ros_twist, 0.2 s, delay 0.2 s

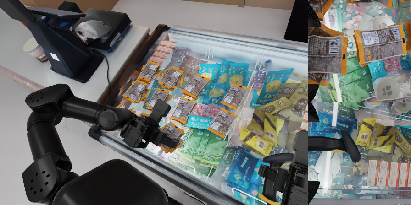R 332 -265 115, 34 3 -94, 10 -99 0, 94. L 317 146 27, 34 -7 -94, -20 -98 0, 94. Camera 145 -164 820, 30 47 -83, 48 -82 -30

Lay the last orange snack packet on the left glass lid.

right_twist: {linear: {x: 0.000, y: 0.000, z: 0.000}, angular: {x: 0.00, y: 0.00, z: 0.00}}
right_gripper: {position: 0.094}
left_twist: {linear: {x: 0.001, y: 0.001, z: -0.002}, angular: {x: 0.00, y: 0.01, z: 0.01}}
left_gripper: {position: 0.059}
